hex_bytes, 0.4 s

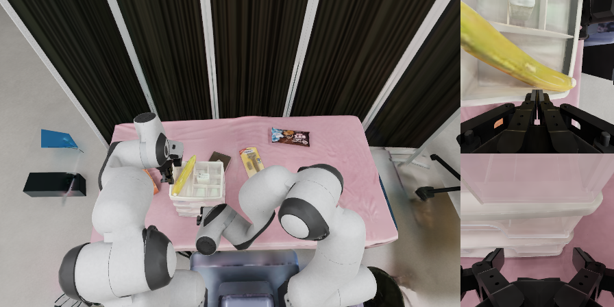R -97 1200 426, 2 80 60, 100 1 -4, 85. L -264 999 505, 7 98 -19, 2 -19 -98, 2. Camera 1244, -2 85 53, 100 2 0

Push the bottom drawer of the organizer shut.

821800817800800800004800800800800800800FE9
